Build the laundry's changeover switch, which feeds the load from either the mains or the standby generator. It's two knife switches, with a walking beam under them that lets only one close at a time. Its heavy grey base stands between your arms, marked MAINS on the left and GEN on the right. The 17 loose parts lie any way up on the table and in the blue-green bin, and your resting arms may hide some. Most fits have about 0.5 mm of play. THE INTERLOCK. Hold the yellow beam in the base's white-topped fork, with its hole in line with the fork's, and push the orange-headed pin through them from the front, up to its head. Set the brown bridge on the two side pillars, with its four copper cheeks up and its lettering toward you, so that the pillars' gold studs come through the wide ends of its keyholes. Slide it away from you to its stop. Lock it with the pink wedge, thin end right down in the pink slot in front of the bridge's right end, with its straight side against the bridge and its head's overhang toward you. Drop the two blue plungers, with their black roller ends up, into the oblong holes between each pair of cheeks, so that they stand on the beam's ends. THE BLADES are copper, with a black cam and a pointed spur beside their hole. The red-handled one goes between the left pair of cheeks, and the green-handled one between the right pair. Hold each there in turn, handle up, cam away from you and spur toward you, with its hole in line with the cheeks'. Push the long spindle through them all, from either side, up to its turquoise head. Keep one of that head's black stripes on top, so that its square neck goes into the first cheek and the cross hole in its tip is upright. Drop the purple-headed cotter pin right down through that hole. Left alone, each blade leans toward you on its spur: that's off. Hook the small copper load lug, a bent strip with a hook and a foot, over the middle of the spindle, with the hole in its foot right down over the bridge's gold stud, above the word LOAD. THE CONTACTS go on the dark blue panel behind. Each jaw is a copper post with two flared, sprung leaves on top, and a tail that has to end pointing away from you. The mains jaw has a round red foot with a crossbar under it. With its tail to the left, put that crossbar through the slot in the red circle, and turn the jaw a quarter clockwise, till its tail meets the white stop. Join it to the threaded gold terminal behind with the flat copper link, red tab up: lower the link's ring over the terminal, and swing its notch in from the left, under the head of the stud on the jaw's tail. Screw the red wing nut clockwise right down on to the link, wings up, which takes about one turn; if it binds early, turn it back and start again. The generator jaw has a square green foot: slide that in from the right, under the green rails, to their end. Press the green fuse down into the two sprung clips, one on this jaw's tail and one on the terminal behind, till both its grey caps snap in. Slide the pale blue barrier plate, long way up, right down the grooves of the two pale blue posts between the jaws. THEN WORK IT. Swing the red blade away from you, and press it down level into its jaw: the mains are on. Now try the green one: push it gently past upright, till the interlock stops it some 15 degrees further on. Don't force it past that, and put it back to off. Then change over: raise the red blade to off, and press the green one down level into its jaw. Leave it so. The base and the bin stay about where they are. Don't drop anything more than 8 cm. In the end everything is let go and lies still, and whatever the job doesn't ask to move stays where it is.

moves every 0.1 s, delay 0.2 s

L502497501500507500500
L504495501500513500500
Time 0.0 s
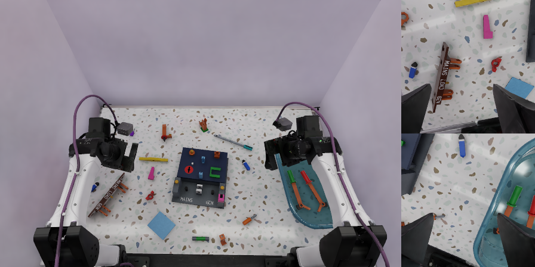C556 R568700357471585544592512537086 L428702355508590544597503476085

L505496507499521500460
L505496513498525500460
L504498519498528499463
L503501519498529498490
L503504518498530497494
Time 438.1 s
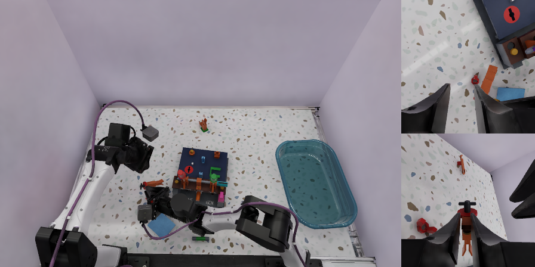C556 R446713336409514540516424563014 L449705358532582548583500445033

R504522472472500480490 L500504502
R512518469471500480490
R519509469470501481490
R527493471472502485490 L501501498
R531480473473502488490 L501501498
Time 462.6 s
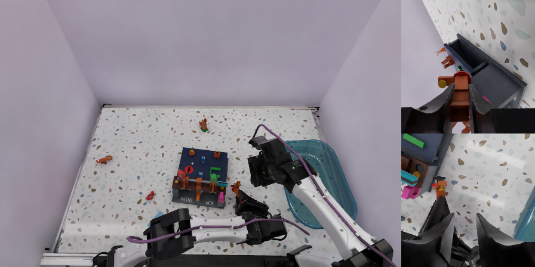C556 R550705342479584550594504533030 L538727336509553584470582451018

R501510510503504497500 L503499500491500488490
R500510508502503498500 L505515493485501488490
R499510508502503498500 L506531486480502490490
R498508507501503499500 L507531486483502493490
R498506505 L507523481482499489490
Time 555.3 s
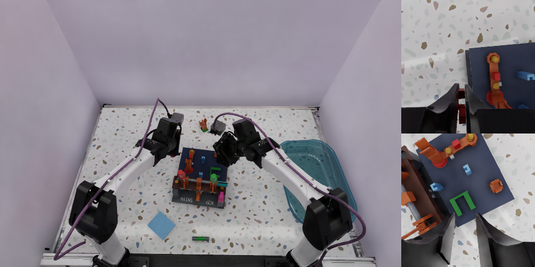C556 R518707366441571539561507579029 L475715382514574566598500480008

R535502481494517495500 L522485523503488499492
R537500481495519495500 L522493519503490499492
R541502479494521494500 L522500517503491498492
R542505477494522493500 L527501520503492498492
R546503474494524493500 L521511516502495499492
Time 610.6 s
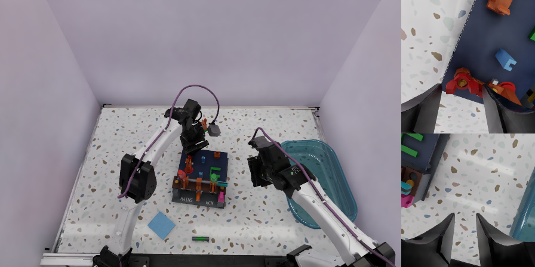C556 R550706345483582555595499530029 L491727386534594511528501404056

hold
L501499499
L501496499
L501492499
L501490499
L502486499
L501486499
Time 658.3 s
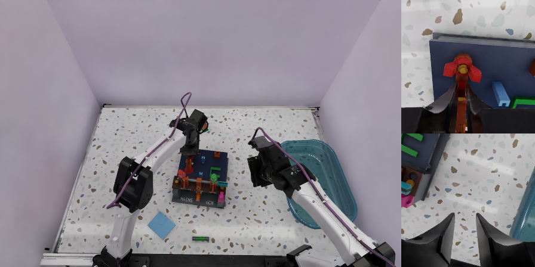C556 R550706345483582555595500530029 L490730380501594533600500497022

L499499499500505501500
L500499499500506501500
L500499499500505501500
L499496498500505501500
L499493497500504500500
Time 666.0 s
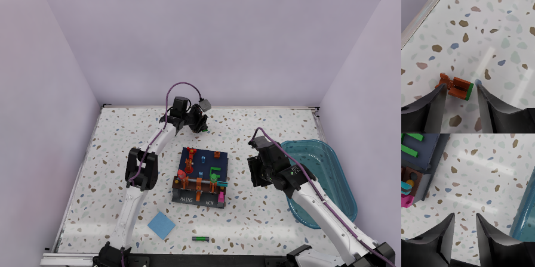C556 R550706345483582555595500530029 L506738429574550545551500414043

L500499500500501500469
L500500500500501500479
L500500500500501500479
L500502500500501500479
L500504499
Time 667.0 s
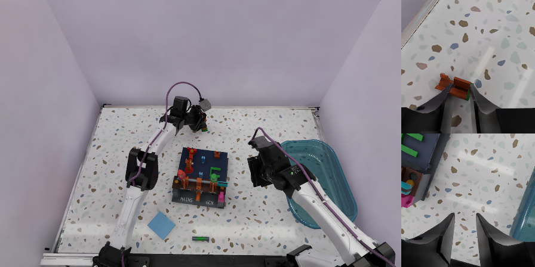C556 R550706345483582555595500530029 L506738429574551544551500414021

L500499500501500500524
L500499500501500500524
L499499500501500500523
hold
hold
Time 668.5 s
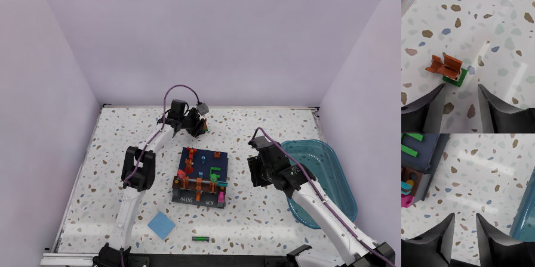C556 R550706345483582555595500530029 L501738424574553542551497414044

L497480503503500499500
L498485501
L498485501
L498486501
L498486501
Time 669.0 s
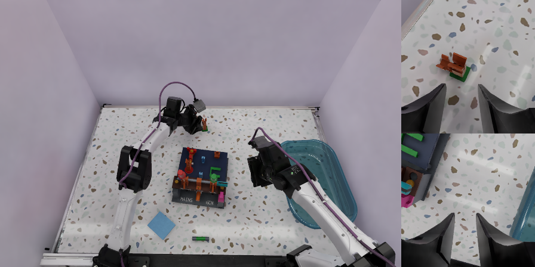C556 R550706345483582555595500530029 L500734424574551543551499414044

L498486501
L498486502
L498488502
L498491502
L499497501
hold
L501503500
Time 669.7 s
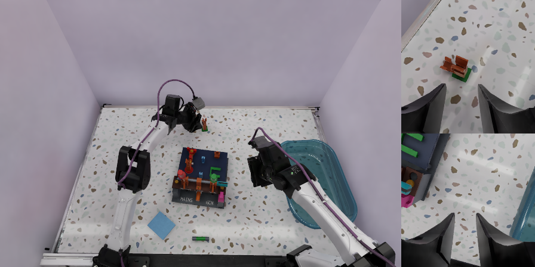C556 R550706345483582555595500530029 L499730424575550544551500414044

L501503500
L501503500
L501504500
L501505499
L501505499
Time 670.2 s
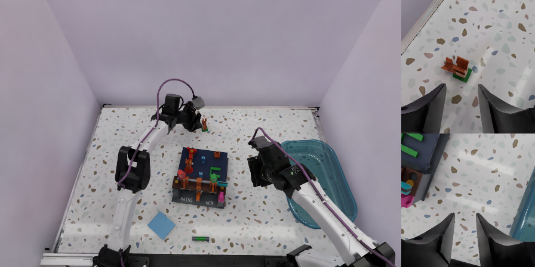C556 R550706345483582555595500530029 L499729424575550544551500414044

L501505499
L501505499
L501504499
L501505499
L501504499
L500504500
R499496504503501500500 L499502499
R497492508505501501500 L498500498
R494487517508502502513 L496494497500499501500
R491483526510503502513 L494489496
R486481538512504502510 L489485492499497502500
R481480547514504502500 L484479490499495503500
R483483541512504502500 L484478491499495503500
R481485542512504502500 L480477492499494503500
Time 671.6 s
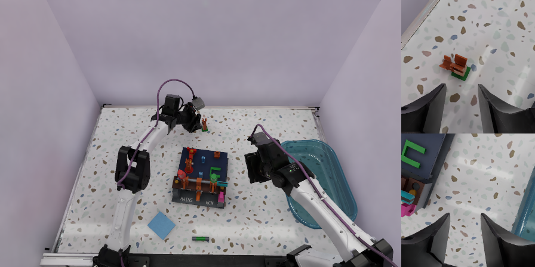C556 R547704352483578560596499529041 L498729422574551543551499414044

R479484544513504503500 L476481490498493504500
R476483550514505503500 L471488486495492505500
R480485540512504503500 L475491488495492505500
R479486540512504503500 L474487485495492505500
R477486542513505503500 L471485480495491506500
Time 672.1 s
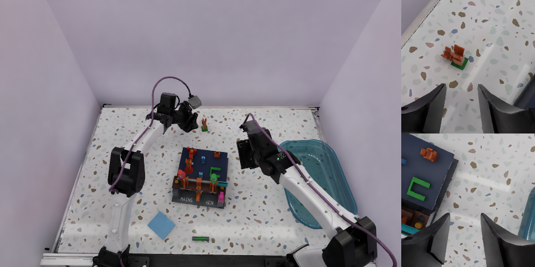C556 R541703366484572567596497526041 L493723419570554546555499416044

R473487549514505504500 L466484473493490507500
R477489540512504503500 L470484479495491505500
R477490539512505504500 L469482478495490505500
R476488541513505504500 L468486475494490505500
R470488548514505505500 L465490468492489506500
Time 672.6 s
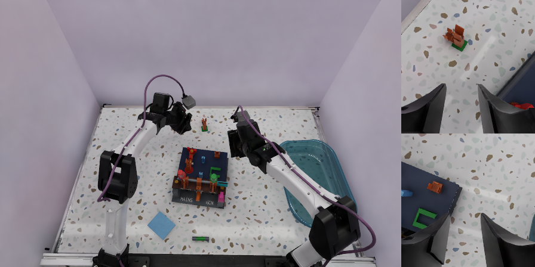C556 R535705378485567573597495524041 L485716412565559549560500420044

R475490539512505504500 L470491474493491505500
R476493538512505504500 L470489473494491505500
R475493538512505505500 L470491470494490506500
R470492544514506506500 L466495463492490506500
R474493536512505505500 L471495470493491505500
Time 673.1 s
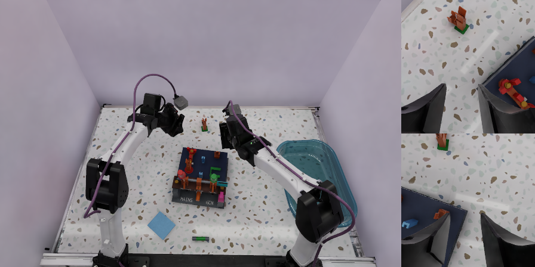C556 R527707391486560579598495520041 L476711402558564550566499425044

R474497534512505505500 L471494471494491505500
R473497535513506506500 L471497468493490506500
R469496542515506507500 L468502460491489506500
R474496534513506506500 L473501467493491505500
R474501531512505506500 L472500467493491505500
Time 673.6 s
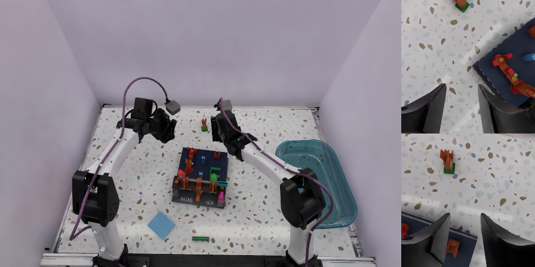C556 R518711403488552584599497517041 L468707391551570551571499430044

R474502530512505506500 L472502465493491506500
R469504535513506507500 L470506458491490506500
R474502527511505506500 L475506466492491505500
R477510521509504505500 L475504465493491505500
R481513517507503505500 L475505465494491505500
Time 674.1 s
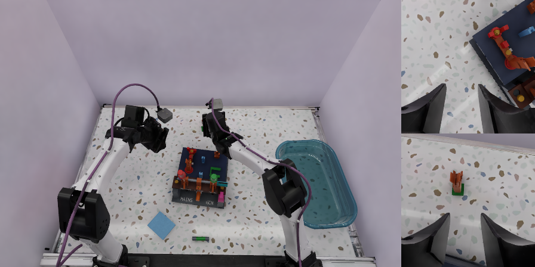C556 R510719414489545589599498513041 L460704378544574551576500435044

R481512518507503505500 L473509460492491506500
R484515516506503504500 L475509463493491505500
R487514511504503503500 L478509470493492505500
R490509509504502503500 L481514474492493504500
R491501509505502503500 L484515479492493504500
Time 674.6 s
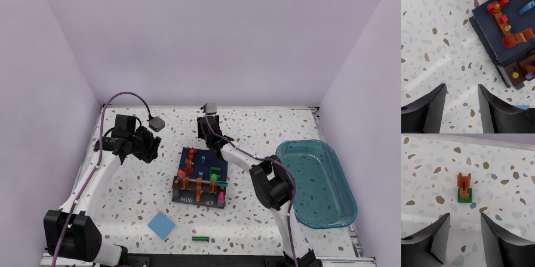C556 R506730417490544589599498512041 L454703367538576552580501440044

R492498508505502503500 L486514483493494503500
R492498508505502503500 L488512485494494503500
R493499507504502502500 L489510487495495503500
R494500507504502502500 L490510488495495502500
R494500506503502502500 L490510488495495502500
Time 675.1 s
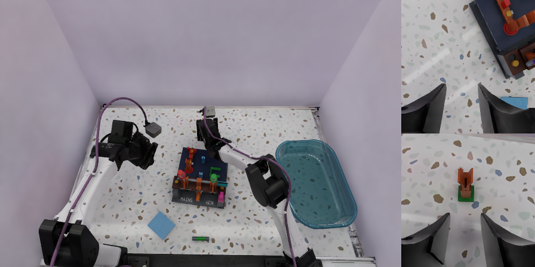C556 R506735418490545589599498512041 L451705363535579550581501442044

R495500506503502502500 L490510488495495502500
R495498506504502502500 L490510489495495502500
R495496506504502502500 L491509491495496502500
R495494506504502502500 L492509493495496502500
R495493505504502502500 L493510493495496502500
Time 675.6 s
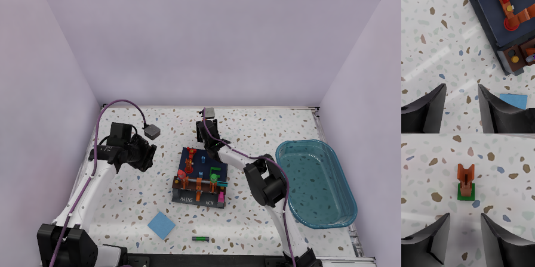C556 R505737419490545589599498512041 L450705361534579550582501443044

R495493505504502502500 L493509494496496502500
R495493506504502502500 L493509494496496502500
R495493505503502502500 L494508495496497502500
R496495503502501502500 L495505496497498501500
R497497500 L498503498
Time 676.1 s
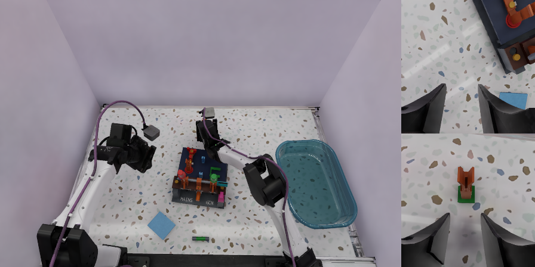C556 R505737420491543590599499511041 L449706360532581549583501444044

R498499499 L499502499
hold
hold
hold
hold
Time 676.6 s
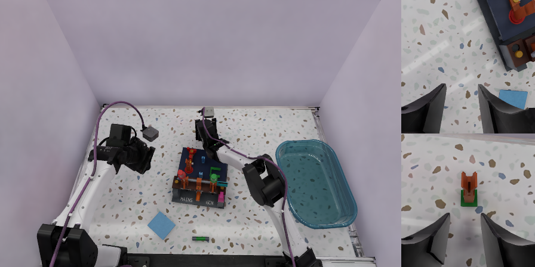C556 R504736420491542590599500510041 L448707359531582548584500445044

R501506506500500499500
R501511512
R502515516
R504516515
R506513513
R505508512
R505505512
R506506512
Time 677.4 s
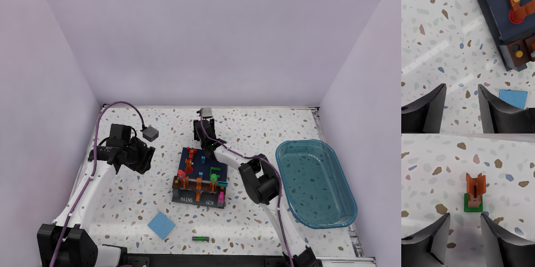C556 R502740424491541591599500510041 L448707359531582548584500445044

R508508510
R508510509
R508511509498499498500
R507509507498499498500
R507508505498499497500
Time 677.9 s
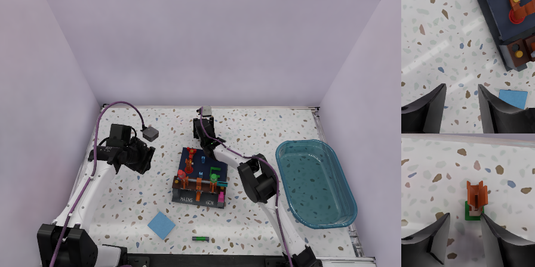C556 R501741427491540591600501509041 L448707359531582548584500445044

R508507503498499497500
R507506503498499497500
R507506503498499497500
R508506502498499497500
R508506502498499497500
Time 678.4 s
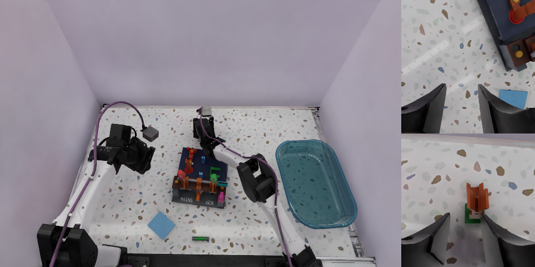C556 R501742428491540591600501509041 L448707359531582548584500445044

R506505501498499498500
R503504499
R500503498
R498502498
R498501498
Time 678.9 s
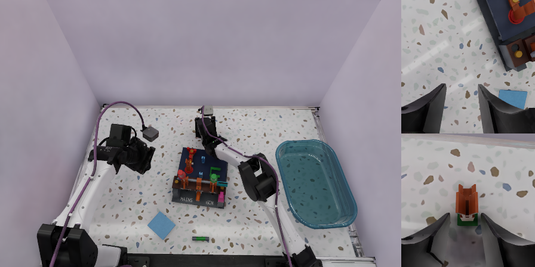C556 R504743429491541591600499510041 L448707359531582548584500445044

R499501498
hold
hold
R501501499500500500460
R500501499500500500460
R500501499500500500472
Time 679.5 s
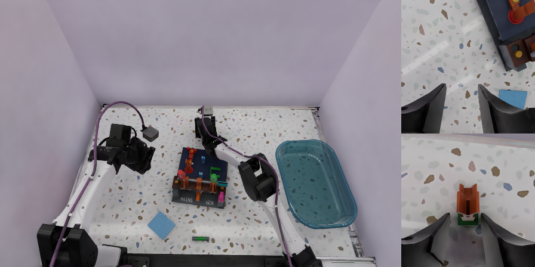C556 R504743429491541591599499510029 L448707359531582548584500445044

R500501499500500500485
R501501500500500500485
R501501500500501500485
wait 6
R501498500
R501495500
R501489500
R501483500501500500490
R502476500501501500490
R504469499501502500490
R514464494500507501490
R524459489499512501490
R534455483499516502490
R538451480500519503490
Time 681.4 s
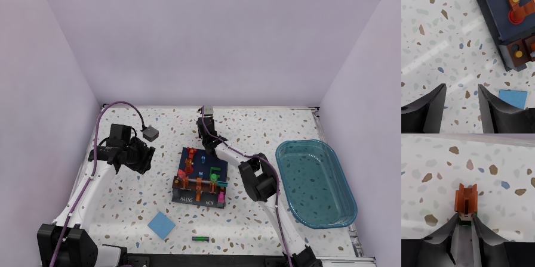C556 R506743427495544590600497507016 L448707359531582548584500445044

R538450480502519504490
R538450480504519504490
R539452479504519504490
R541454477504519504490
R532460485504515504490
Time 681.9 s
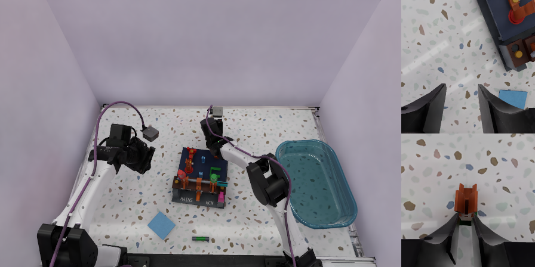C556 R518735417512547587599496489016 L448707359531582548584500445044

R532460483505515504490
R533462481506515503490
R538464474505517502490
R530464481505514502490
R531463482508515504490
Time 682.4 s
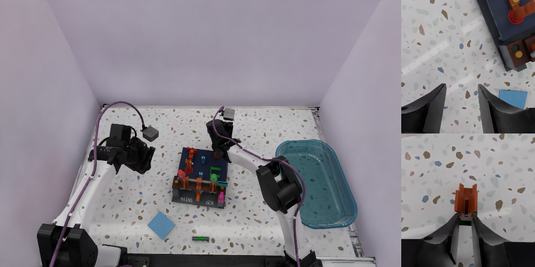C556 R530730408525548584596496474016 L448707359531582548584500445044

R535467479509516504490
R540473473509517504490
R539480474510517504490
R535488477511516504490
R531495480512514504490
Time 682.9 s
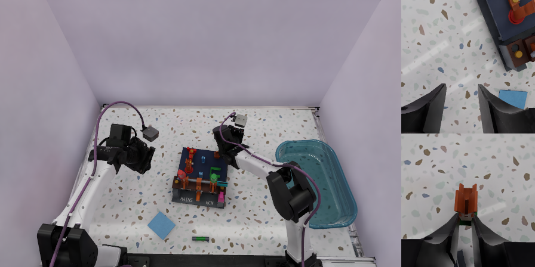C556 R542726398537546581591497460016 L448707359531582548584500445044

R526504483510512504490
R522506486510511504490
R515497494510509504490
R509497500509507504490
R505497505509505503490
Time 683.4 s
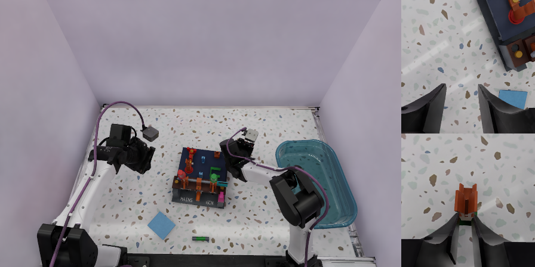C556 R551736388546544577587496450016 L448707359531582548584500445044

R504500505507504502490
R505506503504504501490
R505509503502504500490
R505510502502503499490
R505508501502503499490
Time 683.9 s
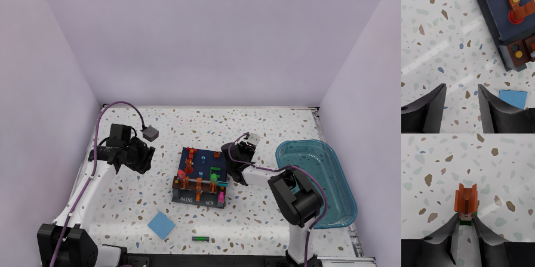C556 R552738388547542578586500449016 L448707359531582548584500445044

R505506501502503499490
R504502502502503499490
R504501502502503499490
R504501502502503499490
R504502502502503499490
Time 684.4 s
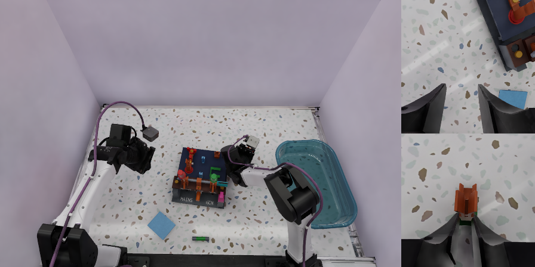C556 R552742388547543577586499448016 L448707359531582548584500445044

R504503502502503499490
R504502502502503499490
R504501501
R504501500
R504501500
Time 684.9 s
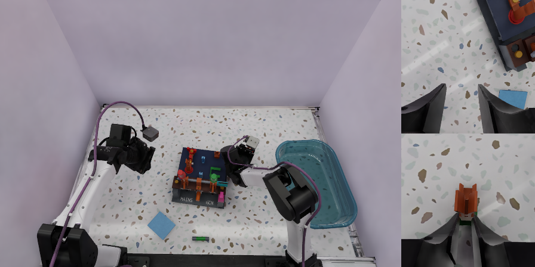C556 R552743388548541577585500448016 L448707359531582548584500445044

R504502500
R504501500
R503501500
R502501499
hold
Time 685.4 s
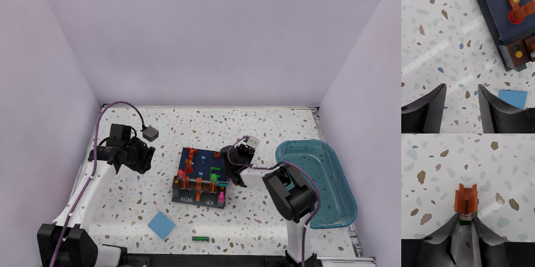C556 R553743389549540577585500447016 L448707359531582548584500445044

hold
hold
R501501500499500500517
R501501500499500500517
R500501500499500500516
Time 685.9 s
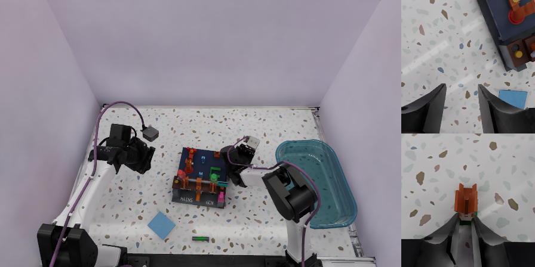C556 R553743389549540577584500446016 L448707359531582548584500445044

hold
R497497501
R496497502
R496496502
R496494500
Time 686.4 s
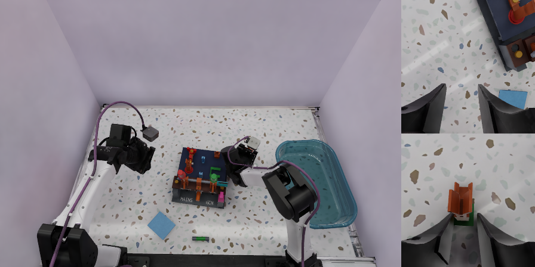C556 R554744388550541576584498445032 L448707359531582548584500445044

R497492499
R496486496
R496480493502501501500
R492475486500500501500
R487471479498498500500
R482460483493494497512
R481453489488490495512
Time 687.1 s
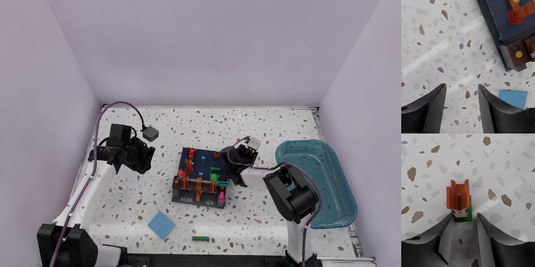C556 R553742385550543575584497445032 L448707359531582548584500445044

R486444499484487494509
R490439503481484493500
R496445501478481492500
R500453499476480491500
R506467496475479491500
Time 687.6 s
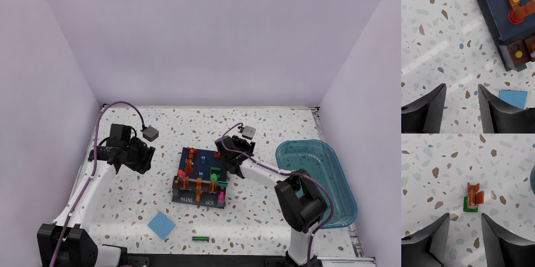C556 R546723386543551574589487457043 L448707359531582548584500445044

R506476495474478491500
R504485494475476492500
R502490495475475492500
R501499496475475493500
R501505496475475493500
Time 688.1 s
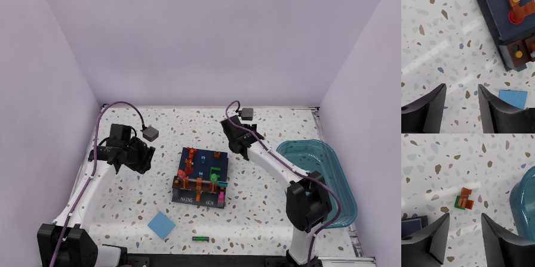C556 R548711388533566568594472481043 L448707359531582548584500445044

R501508496476474495500
R501506496477473496500
R501504497478473498500
R500503498479472499500
R499505496480472501500
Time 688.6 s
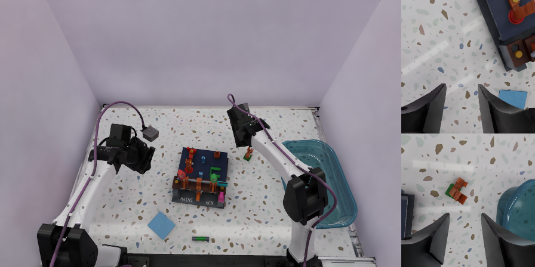C556 R550712389522580556593466512043 L448707359531582548584500445044

R499506494480471502500
R498506494481471503500
R497505495483470505500
R497506496484470507500
R496508497485469508500
